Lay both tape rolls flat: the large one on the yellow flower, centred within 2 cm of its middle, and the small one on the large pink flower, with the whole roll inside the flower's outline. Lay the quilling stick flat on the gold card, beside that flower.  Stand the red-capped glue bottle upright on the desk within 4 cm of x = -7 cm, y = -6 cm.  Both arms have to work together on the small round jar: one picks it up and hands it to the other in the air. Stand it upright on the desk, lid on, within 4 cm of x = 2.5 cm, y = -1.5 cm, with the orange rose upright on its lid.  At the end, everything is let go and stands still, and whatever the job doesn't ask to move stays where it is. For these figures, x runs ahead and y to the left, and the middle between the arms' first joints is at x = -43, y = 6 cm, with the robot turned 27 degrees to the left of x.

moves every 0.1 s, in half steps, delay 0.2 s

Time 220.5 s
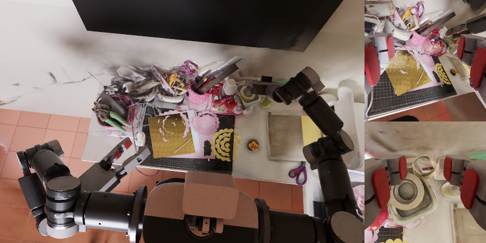C571 R597780397508583555599499486068e634708305 L463766319564524573571445456106e373735298

hold
hold
hold
R500500500500500500505
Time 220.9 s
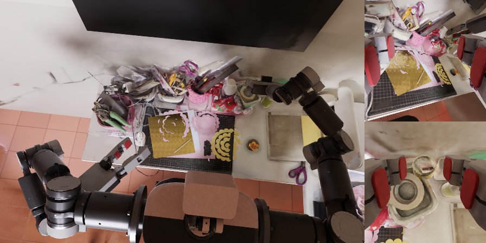C571 R597780397508583555599499486064e634708305 L463766319564524573571445456106e373735298

hold
hold
hold
hold
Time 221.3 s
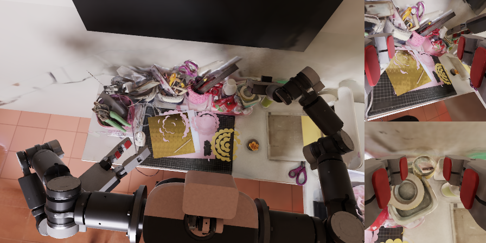C571 R597780397508583555599499486068e634708305 L463766319564524573571445456106e373735298

hold
hold
hold
hold
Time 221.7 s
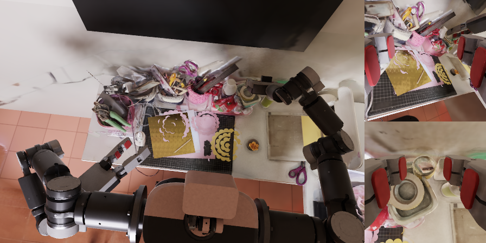C571 R597780397508583555599499486064e634708305 L463766319564524573571445456106e373735298

hold
hold
R500500500500500500505
hold
